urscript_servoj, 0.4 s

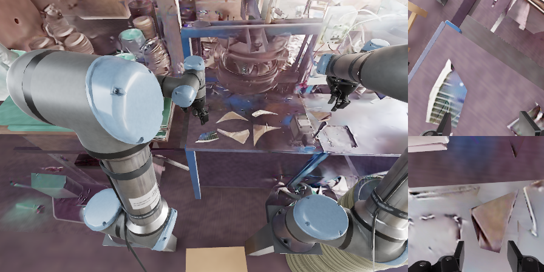R joints -106 -117 -94 -60 90 257, 564 -615 72, -1 0 -100, 100 -6 -1, 52. L joints -103 -104 -114 -52 90 222, 473 64 66, 1 0 -100, 82 57 0, 77. Camera -130 -6 760, 58 5 -81, 4 -100 -3
servoj([-1.8579, -2.0406, -1.6378, -1.0409, 1.5691, 4.4850]) # right
rq_move(105) # right
servoj([-1.7935, -1.8239, -1.9813, -0.9009, 1.5686, 3.8798]) # left
rq_move(30) # left

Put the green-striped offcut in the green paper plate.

rq_move(103) # right
servoj([-1.9068, -1.9025, -2.0580, -0.7510, 1.5664, 4.0700]) # left
rq_move(29) # left
